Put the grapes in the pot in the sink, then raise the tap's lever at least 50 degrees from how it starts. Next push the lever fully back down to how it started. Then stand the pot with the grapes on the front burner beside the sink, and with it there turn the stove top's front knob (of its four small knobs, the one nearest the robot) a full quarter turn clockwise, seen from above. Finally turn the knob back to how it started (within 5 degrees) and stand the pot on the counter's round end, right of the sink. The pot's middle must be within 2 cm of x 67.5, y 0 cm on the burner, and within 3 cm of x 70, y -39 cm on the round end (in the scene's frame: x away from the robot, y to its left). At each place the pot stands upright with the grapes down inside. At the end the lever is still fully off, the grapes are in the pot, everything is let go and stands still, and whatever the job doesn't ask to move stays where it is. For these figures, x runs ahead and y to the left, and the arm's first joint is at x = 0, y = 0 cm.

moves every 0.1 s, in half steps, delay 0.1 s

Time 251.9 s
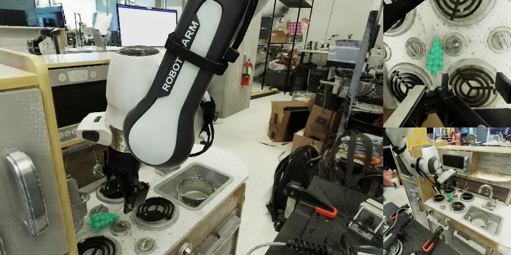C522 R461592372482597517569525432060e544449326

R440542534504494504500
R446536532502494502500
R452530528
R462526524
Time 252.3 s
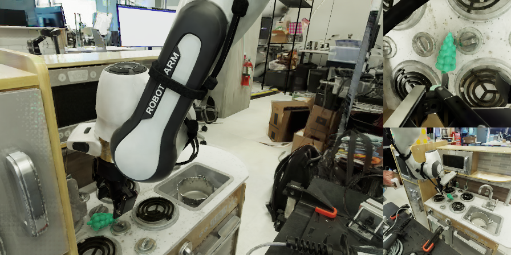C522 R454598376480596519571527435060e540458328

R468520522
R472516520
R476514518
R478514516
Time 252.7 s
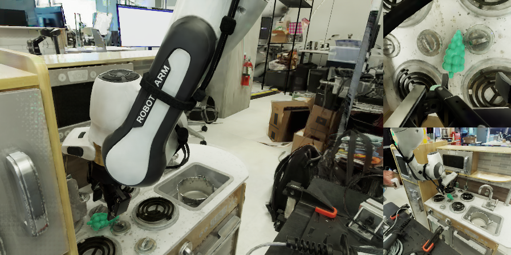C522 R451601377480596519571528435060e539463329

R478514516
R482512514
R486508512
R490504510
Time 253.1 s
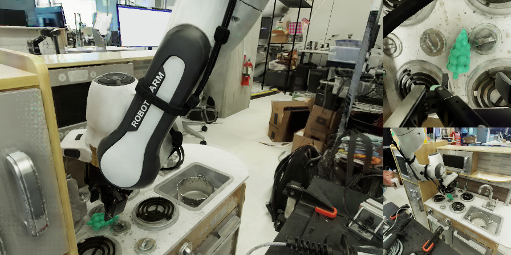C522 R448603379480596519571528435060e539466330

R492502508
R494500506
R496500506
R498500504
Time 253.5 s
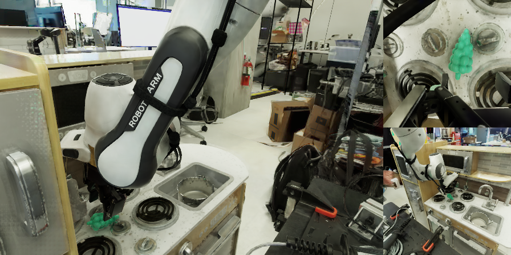C522 R447603379480596518571527435060e539468330

hold
hold
hold
hold
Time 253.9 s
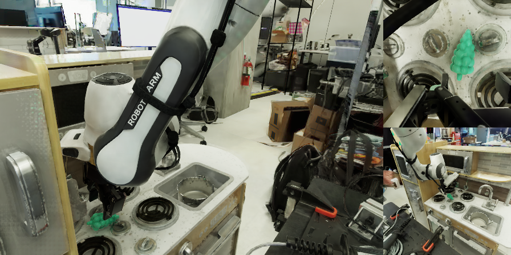C522 R447603380480596518572527436060e539468331

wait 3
R494520510
R488536518
R486542520
R486548520
R484546516
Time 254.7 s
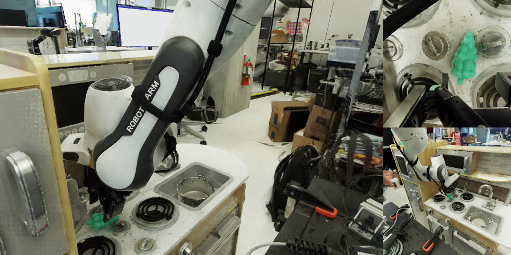C522 R447607381481596518572526435060e538472331

R484540514
R486528510
R486524508
R488520508
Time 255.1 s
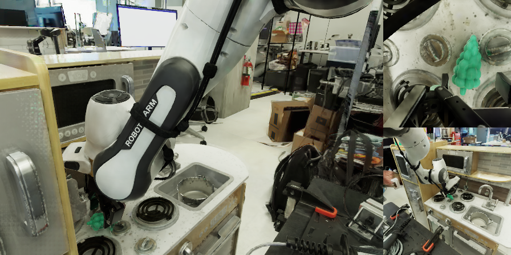C522 R446612383481596518572527435060e538478332

R490520506
R490520506
R492522504
R492518504
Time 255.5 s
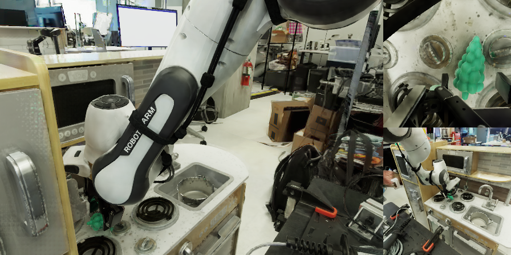C522 R445615384481596518572527435060e537481332

R494512502
R494506502
R494504500
R496502500
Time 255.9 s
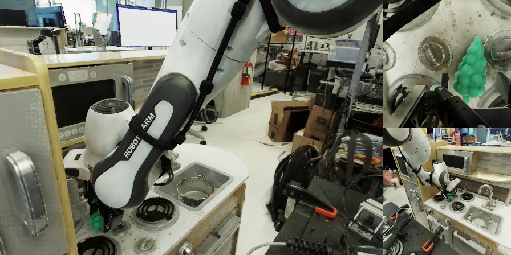C522 R444617384480596518571527435060e537484333

R496502500
hold
hold
hold
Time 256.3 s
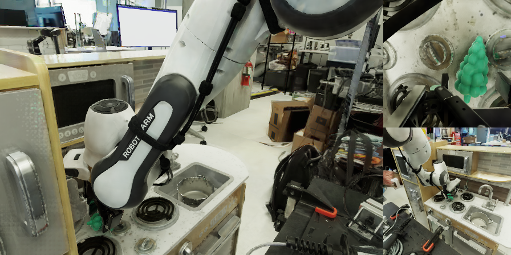C522 R444617384480596518572527436060e537484333

hold
hold
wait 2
R500498500498500500460
R500498500498500500460
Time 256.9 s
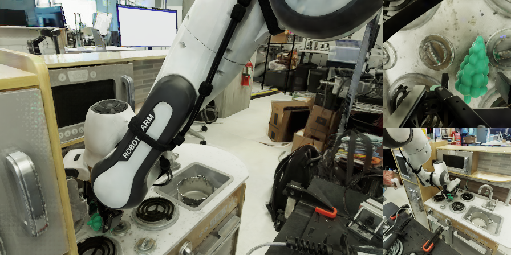C522 R444617384480596518572527436058e537484333

R500498500498500500460
R500500500500502500460
R502500498500500500460
R502500498500500500460
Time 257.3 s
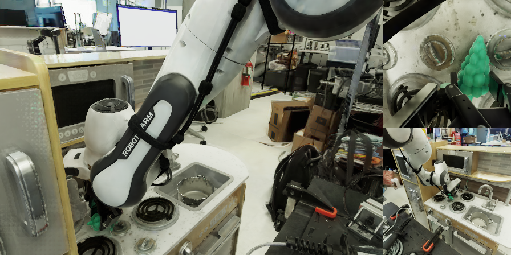C522 R444617384480596518572527436040e538484333

R500500498500500500460
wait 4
R518458486
R536416472
R564410482498504500490
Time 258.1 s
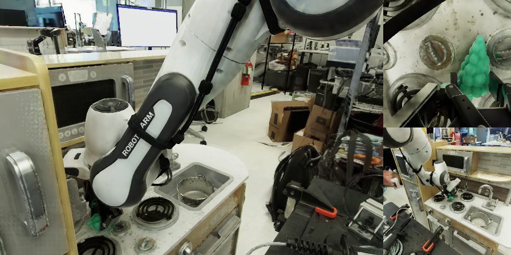C522 R444616384480596517572526435040e538483333

R586412497498508500490
R606428513498512498490
R590452515498510500490
R590468521496512502490
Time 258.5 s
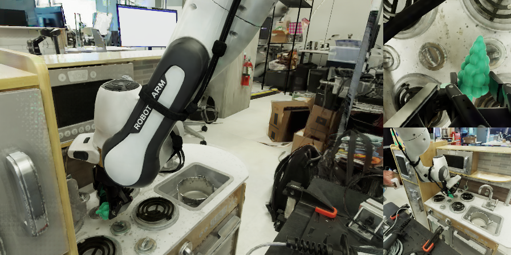C522 R450608384481597517571525434040e540471334

R588476527496514502490
R592480535494516502490
R574480526496514504490
R568478532494516504490
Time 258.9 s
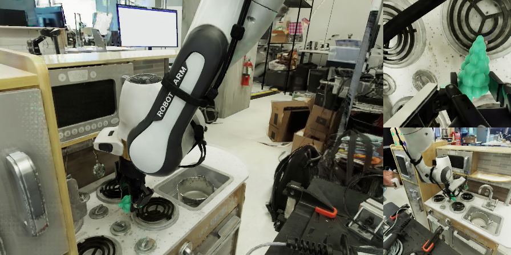C522 R464606390484598516567522429040e544464338

R566478538492520504490
R570480546492522504490
R558482538494518504490
R558484542492520502490
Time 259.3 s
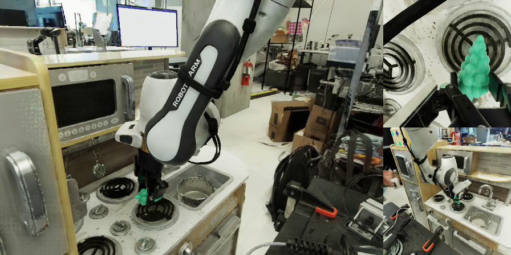C522 R474605397485598514559520422040e549462342

R556484546490524502490
R560484556486528500490
R548484544490522500490
R546484552490522500490
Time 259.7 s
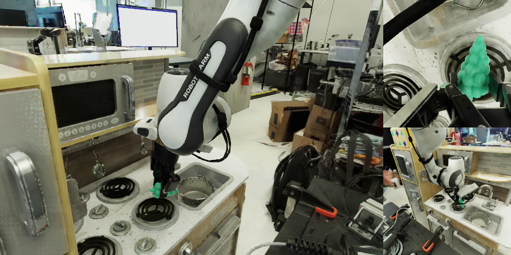C522 R482606405486598511549517414040e554462347

R546488556488526500490
R550490564486530500490
R536490550490522500490
R538496556490524500490
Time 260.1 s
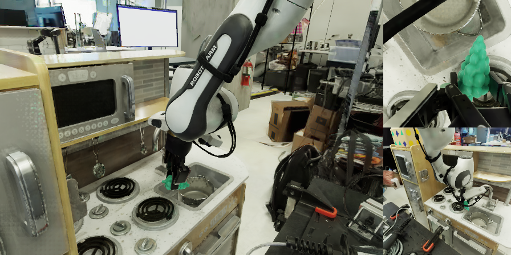C522 R490604414488599508538512408040e559462352

R538500560488526500490
R544504570488530500490
R532504556492524500490
R534514560492526500490
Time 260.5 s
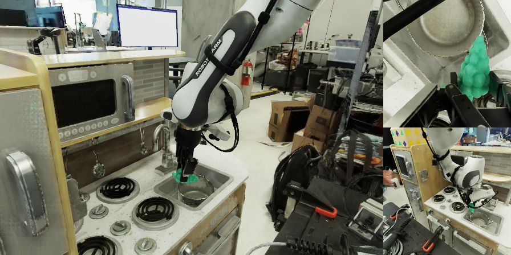C522 R497604422489599504527506404040e563463355

R534524562490528500490
R532528560490528500490
R526552554492524500490
R516574544494520500490
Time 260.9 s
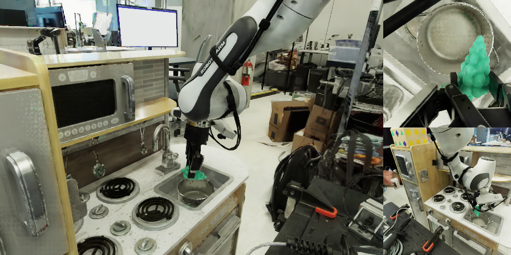C522 R503606430490599500516502401040e565468358

R504564528496514500490
R496572520498510500490
R492568516500508500490
R492562516500506500490
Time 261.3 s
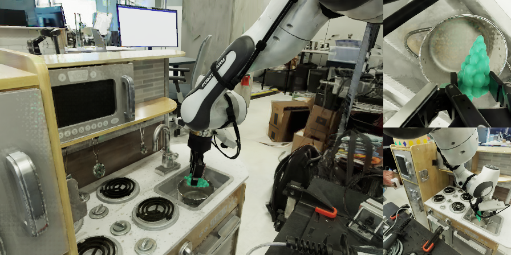C522 R505616433490599498511499401040e566477361

R492544516
R494538516
R494532514
R494530514
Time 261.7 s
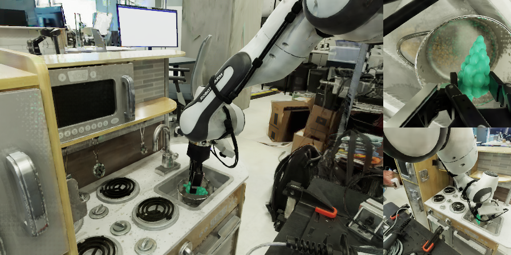C522 R504623433490599498510499401040e566485361

R496528512
R496526512
R496524510
R496522510
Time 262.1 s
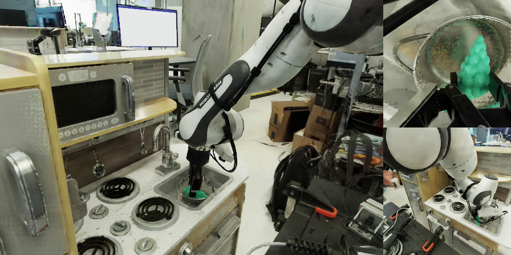C522 R504627433489599497510499400040e566489361

R496522510
R496516510
R498512510
R498506508
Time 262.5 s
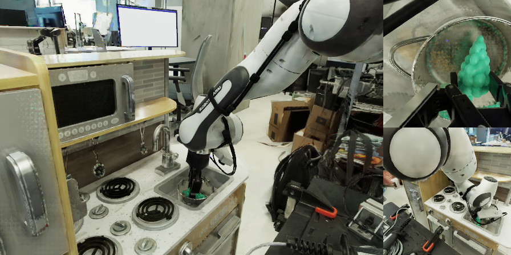C522 R504630434489599497509498400040e566493361

R498502508
R498500508
R498500508
R498502506
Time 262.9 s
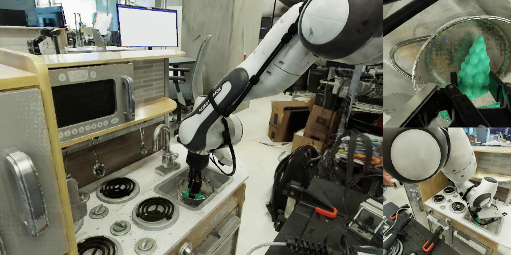C522 R504630434489599498509499400040e566493361

R500502504
R502502504
R506502504
R506500504
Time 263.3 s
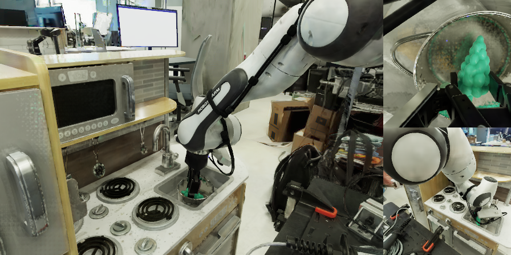C522 R503630434489599498509499400040e565494360

R506500502
hold
hold
hold
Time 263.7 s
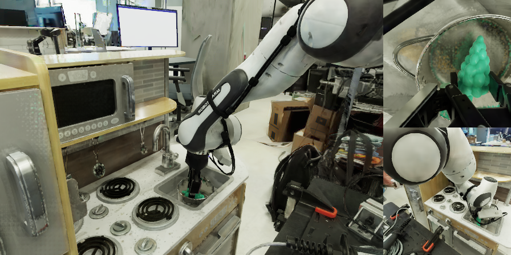C522 R504630435490599498508499400040e565494360

hold
R500500498500500500514
R500498498500500500512
R500498498500500500512
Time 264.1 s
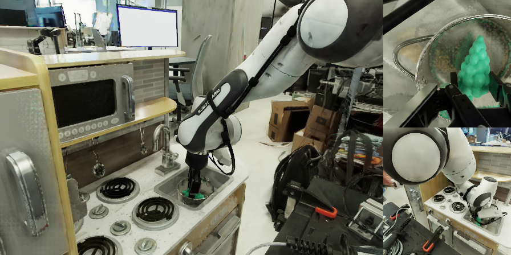C522 R504631435490599498509499400043e565494360

R500498500500500500506
R502500500
R502500500
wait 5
R504454496
R506410494
R508374506510504508500
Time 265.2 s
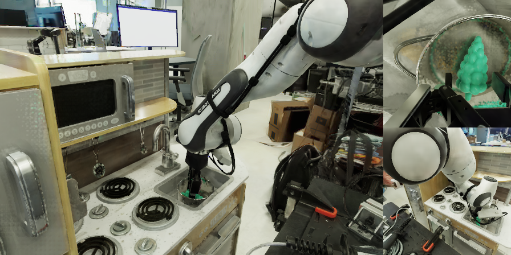C522 R503629435490599499509499400052e565492360

R510354520520506514500
R514372532528510522460
R518402538534512524460
R514440546536512528460
